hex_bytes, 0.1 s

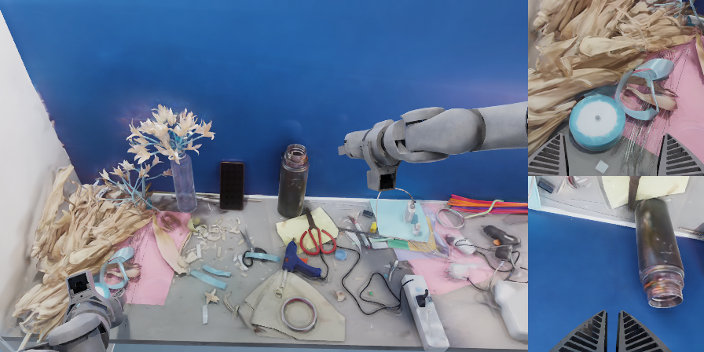R 228 550 725, -14 65 74, -98 1 -20, 10. L -360 790 428, -32 73 61, 89 1 46, 94. Camera 876, 2 66 75, 100 -3 0

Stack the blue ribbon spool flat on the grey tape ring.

800800800800800800EBE8127E28148088007E935D
